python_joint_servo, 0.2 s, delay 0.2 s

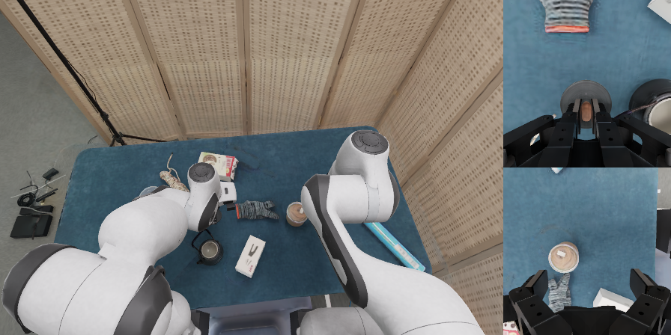R joints 0 -42 1 -154 0 112 46, 327 -245 306, 0 -1 -100, -100 0 0, 85. L joints 33 -5 -52 -157 -5 153 21, 378 127 99, 1 3 -100, -99 -16 -1, 10. Camera 18 -12 1085, 49 0 -87, -1 -100 0
right.servo_j([0.002, -0.726, 0.020, -2.685, 0.005, 1.960, 0.799])
right.gripper.move(0.085)
left.servo_j([0.568, -0.094, -0.916, -2.732, -0.090, 2.672, 0.358])
left.gripper.move(0.010)

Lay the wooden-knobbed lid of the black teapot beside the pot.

left.servo_j([0.543, 0.223, -0.777, -2.646, 0.439, 2.777, -0.022])
left.gripper.move(0.000)
